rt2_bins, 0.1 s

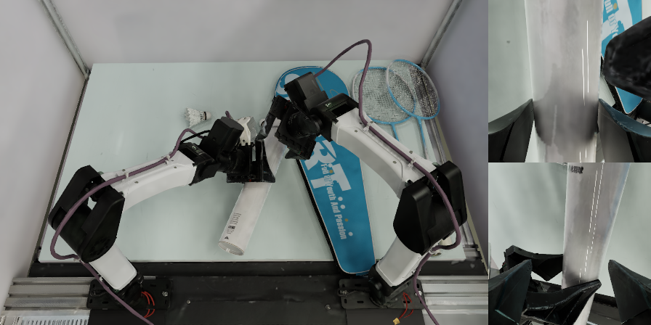R 326 -53 173, 41 36 -84, -26 -84 -48, 85. L 269 -18 108, 33 -63 -71, -27 -78 57, 63. Camera -183 3 947, 51 2 -86, 0 -100 -2

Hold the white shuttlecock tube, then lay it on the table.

0 126 122 130 128 128 144 6 128 131 128 129 125 123 113
